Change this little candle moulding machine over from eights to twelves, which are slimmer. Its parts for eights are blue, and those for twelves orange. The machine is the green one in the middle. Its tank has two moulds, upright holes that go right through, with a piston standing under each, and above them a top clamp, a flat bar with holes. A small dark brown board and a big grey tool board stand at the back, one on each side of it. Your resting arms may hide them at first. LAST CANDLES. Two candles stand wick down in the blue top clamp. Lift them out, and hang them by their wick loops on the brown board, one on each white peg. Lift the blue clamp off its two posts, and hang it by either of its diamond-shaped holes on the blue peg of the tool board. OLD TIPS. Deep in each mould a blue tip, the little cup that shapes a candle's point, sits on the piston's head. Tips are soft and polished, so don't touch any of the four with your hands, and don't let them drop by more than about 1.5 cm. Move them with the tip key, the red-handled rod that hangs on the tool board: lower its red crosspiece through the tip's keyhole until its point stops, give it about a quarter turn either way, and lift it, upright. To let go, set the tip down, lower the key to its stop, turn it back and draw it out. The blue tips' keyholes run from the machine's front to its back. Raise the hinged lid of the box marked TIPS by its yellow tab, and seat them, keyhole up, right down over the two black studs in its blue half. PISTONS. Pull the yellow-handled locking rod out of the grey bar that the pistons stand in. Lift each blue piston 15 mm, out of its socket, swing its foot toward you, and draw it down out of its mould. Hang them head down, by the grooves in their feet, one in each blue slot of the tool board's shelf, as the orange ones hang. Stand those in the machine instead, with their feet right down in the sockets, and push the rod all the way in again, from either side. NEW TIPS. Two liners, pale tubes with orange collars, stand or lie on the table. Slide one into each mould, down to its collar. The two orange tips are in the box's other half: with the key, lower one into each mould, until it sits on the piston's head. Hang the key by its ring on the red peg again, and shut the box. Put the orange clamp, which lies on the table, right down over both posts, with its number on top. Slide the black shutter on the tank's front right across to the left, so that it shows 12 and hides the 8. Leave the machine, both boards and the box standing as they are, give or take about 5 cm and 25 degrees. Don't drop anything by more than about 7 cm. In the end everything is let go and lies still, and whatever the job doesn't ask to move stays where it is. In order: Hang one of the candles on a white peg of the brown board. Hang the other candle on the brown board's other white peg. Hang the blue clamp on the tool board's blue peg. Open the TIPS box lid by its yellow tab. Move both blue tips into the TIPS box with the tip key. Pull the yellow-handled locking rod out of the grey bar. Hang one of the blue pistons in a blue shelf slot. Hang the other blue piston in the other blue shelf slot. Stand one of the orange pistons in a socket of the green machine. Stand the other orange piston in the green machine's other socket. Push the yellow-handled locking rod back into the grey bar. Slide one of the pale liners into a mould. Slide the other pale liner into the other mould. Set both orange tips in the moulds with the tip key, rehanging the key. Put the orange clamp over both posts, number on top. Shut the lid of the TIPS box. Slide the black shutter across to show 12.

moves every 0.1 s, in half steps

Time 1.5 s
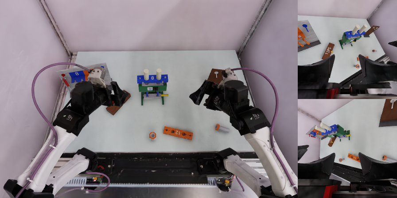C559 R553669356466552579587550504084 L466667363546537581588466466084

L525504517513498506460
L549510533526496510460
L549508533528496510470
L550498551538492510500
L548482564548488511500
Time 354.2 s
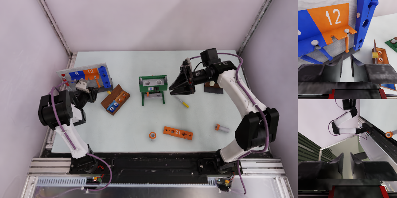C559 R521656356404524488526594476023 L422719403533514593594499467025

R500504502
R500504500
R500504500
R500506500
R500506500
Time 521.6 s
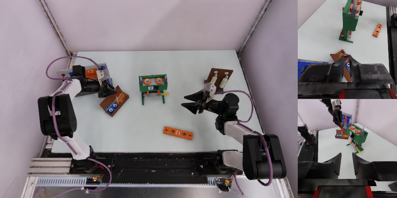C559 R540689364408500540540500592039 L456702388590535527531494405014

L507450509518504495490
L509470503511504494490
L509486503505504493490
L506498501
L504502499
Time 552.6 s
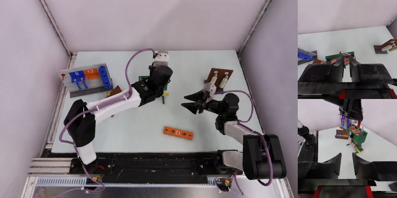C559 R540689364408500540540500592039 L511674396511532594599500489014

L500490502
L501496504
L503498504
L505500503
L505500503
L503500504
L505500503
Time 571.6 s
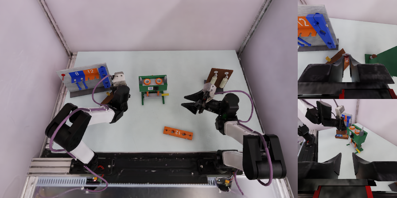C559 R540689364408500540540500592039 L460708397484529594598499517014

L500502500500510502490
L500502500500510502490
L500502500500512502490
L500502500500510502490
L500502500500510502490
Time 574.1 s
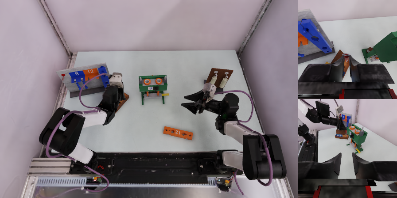C559 R540689364408500540540500592039 L461708397511529595599500489014

L498504500500506500490
hold
hold
hold
hold
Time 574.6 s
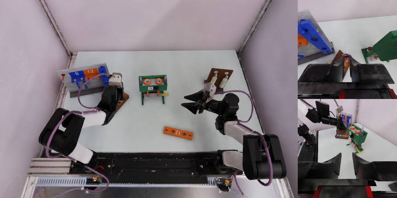C559 R540689364408500540540500592039 L461708397513529595599499487014

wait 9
L496502501
L496502501500500502490
L496504501500504502490
L498504500500506502490
L498504500500510502490
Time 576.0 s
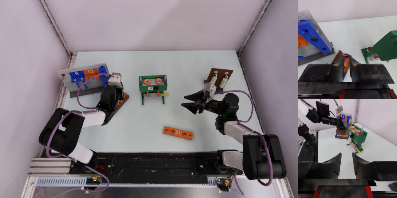C559 R540689364408500540540500592039 L460708397515528595599499485014

L500504500498510502490
L502504498498512502490
L504504497499512504490
L504504497499514504490
L504504497499514504490
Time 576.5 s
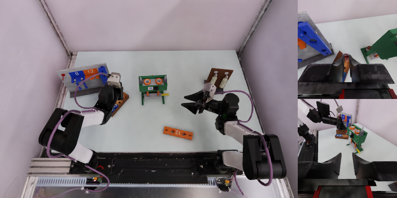C559 R540689364408500540540500592039 L460708397520528594598498479014

L501504496499512504490
L503504495499512504490
L503504495499512504490
L503504495499512504490
L501504496498512502490
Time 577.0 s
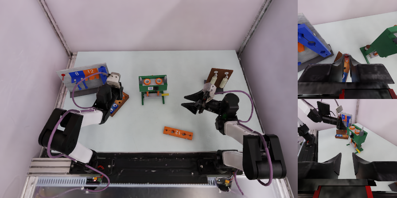C559 R540689364408500540540500592039 L461708398526528592596499474014

L501504496498514502490
L501504496498514502490
L503504495499514504490
L505504493499514504490
L505504495499512504490
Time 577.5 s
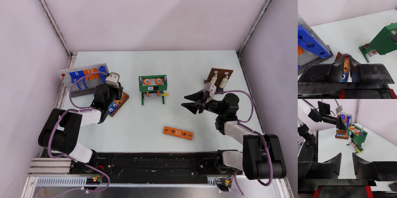C559 R540689364408500540540500592039 L461708397532528590594499467014

L503504495499512504490
L503504495499512504490
L503504495499512504490
L503504495498512502490
L503504495498512502490
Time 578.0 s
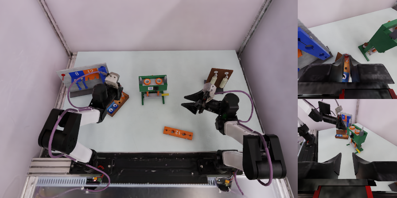C559 R540689364408500540540500592039 L461708397537528588592499461014

L504504497498514502490
L506504497498514502490
L506504497499514504490
L506504497499512504490
L506504497499512504490
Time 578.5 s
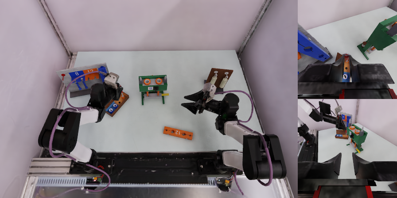C559 R540689364408500540540500592039 L461708397543527586590500455014

L504504499496512503490
L504504499496514503490
L504504499496514503490
L506504499496514503490
L506504499496512503490
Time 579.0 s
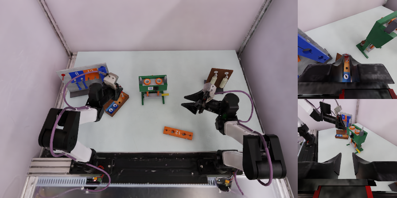C559 R540689364408500540540500592039 L461708397549527583586500450014

L504504501494512503490
L504504501494512503490
L504504501494512503490
L506504501494512503490
L506504501494512503490
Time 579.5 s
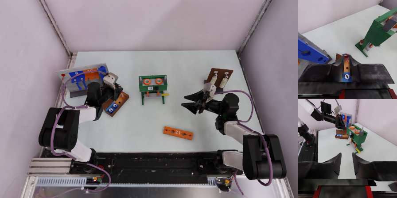C559 R540689364408500540540500592039 L461708397553527580583500445014

L504504501494512503490
L504504501494512503490
L504504501496512503490
L504504501496512503490
L504504501496510503490
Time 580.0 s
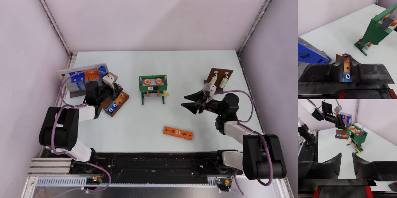C559 R540689364408500540540500592039 L461708396558527577580501440014

L504504501494510503490
L504504501494508503490
L504504501494508503490
L504504501494506503490
L504504501494504501490
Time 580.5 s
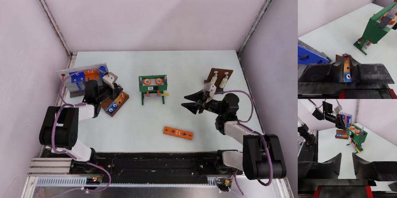C559 R540689364408500540540500592039 L461708397561527574577501436014

L502504502494504501490
L502504500
L502504500
L502504498
L502504498
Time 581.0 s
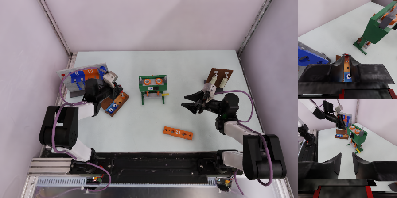C559 R540689364408500540540500592039 L461708397562529573576500435014

L502504498
L502504498
L502504498
L502504498
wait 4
L501502496
L501502496
L501502496
L503500493
L501500494
L501500494
L499498496
L499496496
L499496496
L499494496
L501492496
L500490498
L500488498
L500486498
L500486498
L500484498
L498482498
L500478498
L500474500
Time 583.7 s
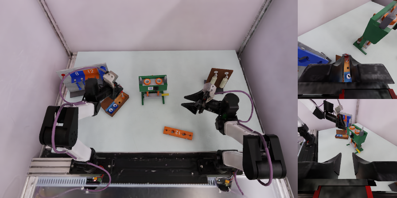C559 R540689364408500540540500592039 L461708397562530573576500435014

L500470500
L498468502
L498464500
L498458500506498499490
L498450500508498499490
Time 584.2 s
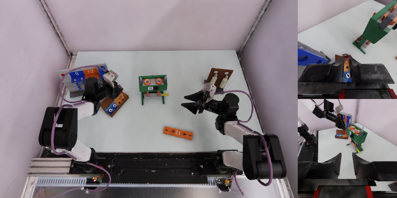C559 R540689364408500540540500592039 L461708396562532572576498435014

L499442504508498499490
L499428506510498499490
L500412510512498498490
L500414512516498498490
L500416516520498499490
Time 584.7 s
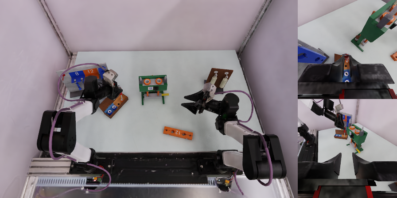C559 R540689364408500540540500592039 L461708393561539569576493436014

L500416524526498498490
L501410530532498497490
L501406532534498497490
L501406532536498497490
L501410532534498497490
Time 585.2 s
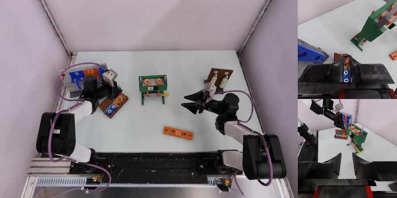C559 R540689364408500540540500592039 L461707393561540569577492436014

L502424530530500498490
L504448524524500496490
L502472516514500498490
L501490508508500499490
L503498504
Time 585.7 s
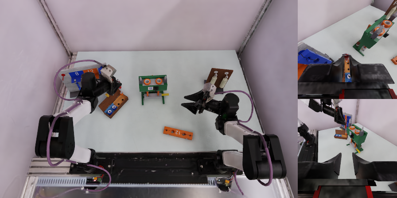C559 R540689364408500540540500592039 L461696397561529573577500436014

hold
L502506500
L502510498
L501510496
L501512496
L501512496
L501510496
L501510496
L499510496
L500510498
L500510498
L504488499
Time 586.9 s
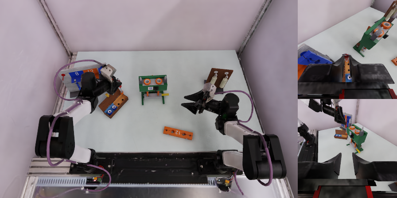C559 R540689364408500540540500592039 L461696397561528574577501436014

L509466503500500500490
L516438498500502500490
L522406497506506499490
L528376486508510499490
L536364472508514499490
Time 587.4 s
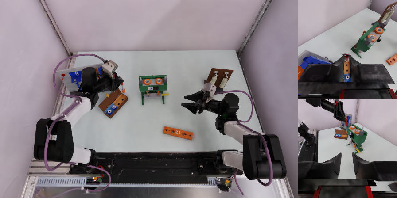C559 R540689364408500540540500592039 L464689397563530572575500434014

L543364461504518499490
L546374455500520500490
L545384449496522501490
L545388447494524501490
L546388445494526501490
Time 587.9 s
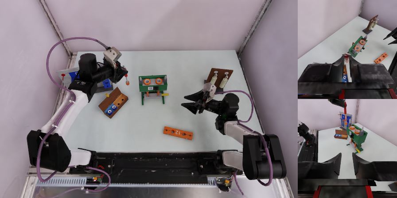C559 R540689364408500540540500592039 L473666392570528566569501427014

L546386443496526501490
L556404455496526503490
L564426470494528503490
L572464497494528503490
L573492515493526505490
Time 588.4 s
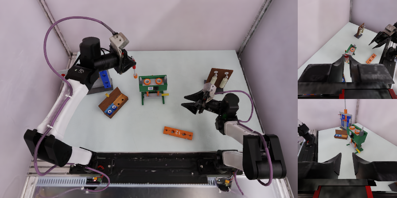C559 R540689364408500540540500592039 L486646388579527555557500418014

L571506526495524505490
L569498528500522502490
L556494520506520499490
L542496512508516499490
L525500504510514499490
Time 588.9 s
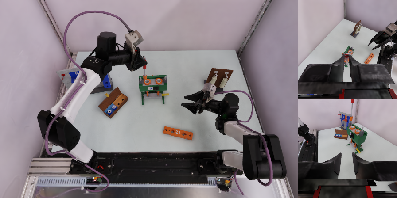C559 R540689364408500540540500592039 L497653394583533545550495413014

L517498504514510498490
L510502500514510496490
L508514499512508496490
L505516495510508499490
L505506493510508499490
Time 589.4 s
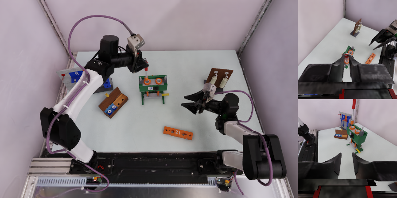C559 R540689364408500540540500592039 L498657395583533545549496413014

L503496493512508498490
L503492493512508496490
L503496491512508498490
L503494491512508498490
L503494491512508498490
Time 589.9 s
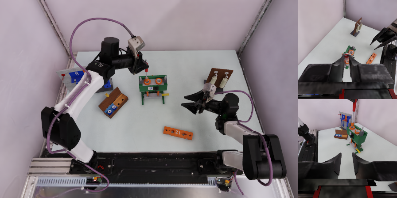C559 R540689364408500540540500592039 L498660395583532545549496413014

L503494491512508496490
L502490490510508497490
L502486490510508497490
L500480490510508497490
L500480490510506497490
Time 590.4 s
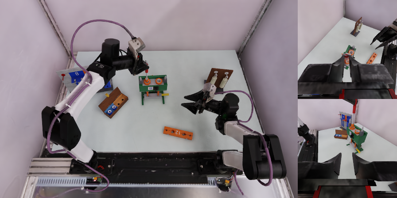C559 R540689364408500540540500592039 L498662395584532545548496412014

L500480490510506499490
L500480490510506499490
L500482490510506499490
L500482490508506499490
L499484492506504499490
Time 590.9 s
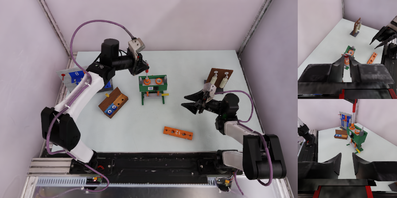C559 R540689364408500540540500592039 L498660394585530543546499411014

L499488496
L498496500
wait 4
L498504502
L498506502
L500508502
L500508502
L500510502
L500512502
L500514502
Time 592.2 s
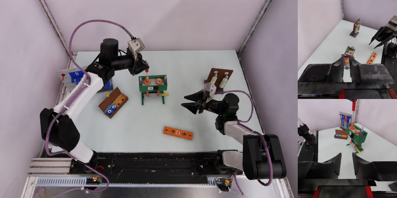C559 R540689364408500540540500592039 L498659394585529543545500411014

L500516502
L498518502
L498518502
L500516502
L500516500
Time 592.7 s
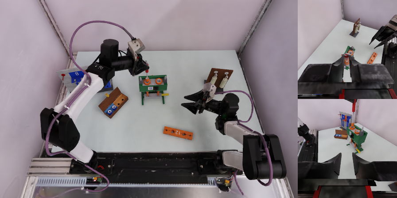C559 R540689364408500540540500592039 L498660394585529543545500411014

L500516500
L500518500
L500518500
L500516502
L498516502
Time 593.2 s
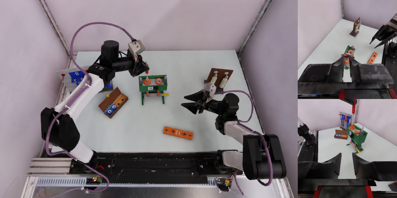C559 R540689364408500540540500592039 L499662394585530543545500411014

L498516502
L500518500
L500516500
L500512500
L498506502
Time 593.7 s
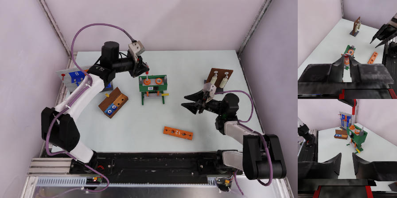C559 R540689364408500540540500592039 L499663394585530543545500411014

L498508500
L498508500
L500508500
hold
hold
hold
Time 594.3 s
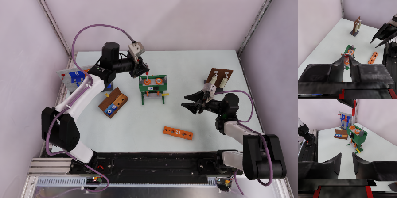C559 R540689364408500540540500592039 L499664394585530543545500411014

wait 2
L498500500
L496500499500498498490
L496504499
L498506498
L500506500
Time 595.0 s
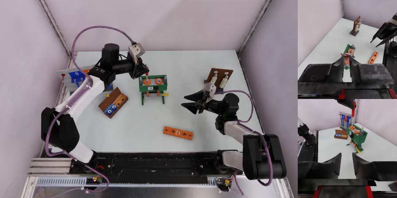C559 R540689364408500540540500592039 L498665393585530543545500411014

L502508500
L502510500
L502510500
L500508502
L500506502
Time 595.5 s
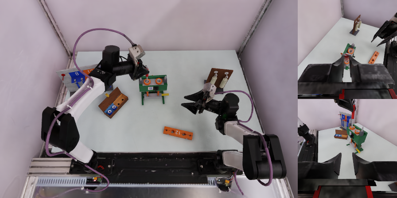C559 R540689364408500540540500592039 L498667393585529543545500411014

L500504502
hold
hold
hold
hold
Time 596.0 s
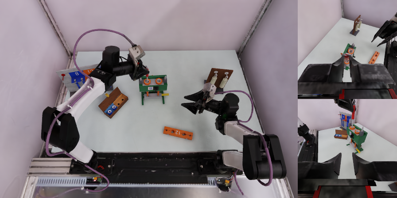C559 R540689364408500540540500592039 L498668393586529543545500411014

hold
hold
hold
hold
L498502500
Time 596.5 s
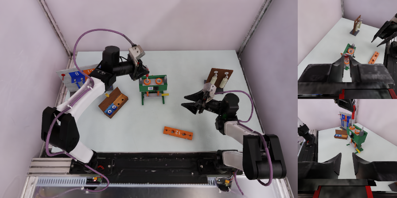C559 R540689364408500540540500592039 L498668393585529543545500411014

L498504500
L498506498
L498510498
L500510498
L500510498
L502510500
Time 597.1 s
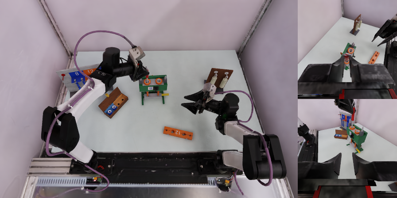C559 R540689364408500540540500592039 L498670393585529543546499411014

L502512500
L502512500
L502512500
L500510500
L500506500
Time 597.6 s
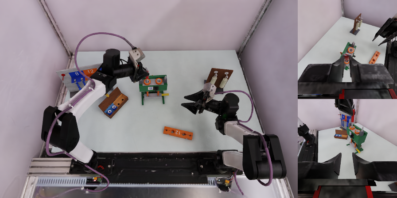C559 R540689364408500540540500592039 L498672393585529543546499411014

L500504500
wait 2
L500504500
L500508500500502502490
L500510500
L500512500
L500516500
L500518500
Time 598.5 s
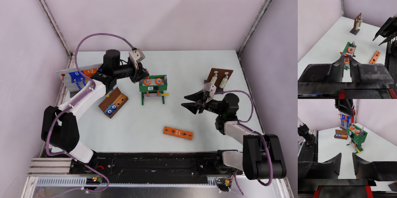C559 R540689364408500540540500592039 L498673393585529544546499411014

L500518502
L502518502
L502518502
L502520502
L502520502
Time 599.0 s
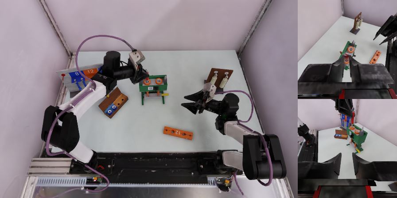C559 R540689364408500540540500592039 L498674393585529544546500411014

L503520504
L501518504
L501516504
L502516502
L502514502
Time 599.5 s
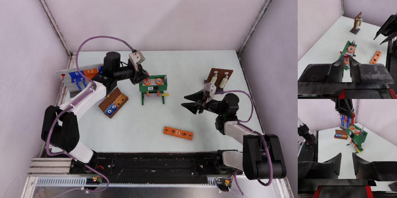C559 R540689364408500540540500592039 L498675393585528544546500411014

L503514504
L503514504
L503512504
L502510502
L500508500
L500508500
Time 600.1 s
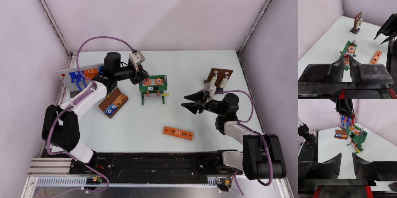C559 R540689364408500540540500592039 L498676393585529543545500411014

L500508500
L500508500
L500506500
L500506500
L500506500
L500506500
L500506500
L500506500
L498506500498496500490
L498508500498494500490
L496508501498490500490
L496506503498486500490
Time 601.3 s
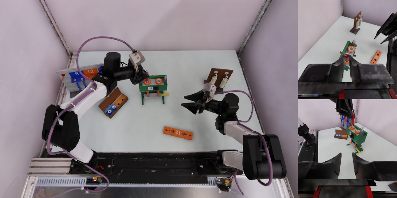C559 R540689364408500540540500592039 L499676393586528543545501410014

L494506503498480500490
L494506503500478500490
L494506501500474500490
L494506501498470502490
L492506501498468502490
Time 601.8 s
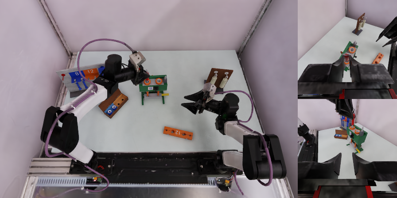C559 R540689364408500540540500592039 L499676394582527551553500415014

L492506501498468502490
L490506501498468500490
L490506501496468501490
L490506501496468499490
L488506502496468499490
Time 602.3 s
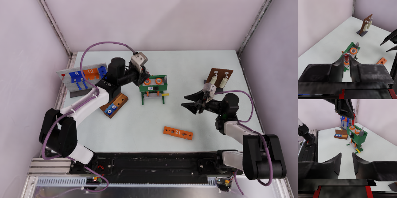C559 R540689364408500540540500592039 L499676394574527562564501423014

L488506500498468498490
L488506500496468499490
L488506498496468501490
L488506498496468499490
L486506498496468499490
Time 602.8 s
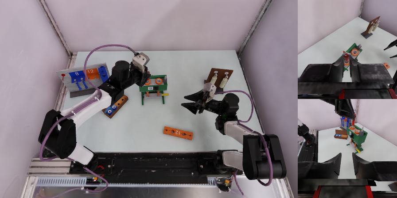C559 R540689364408500540540500592039 L499676395564527571574502433014

L485506496496468499490
L485506496496468499490
L485506496495468497490
L483506496495468497490
L483506494495470497490
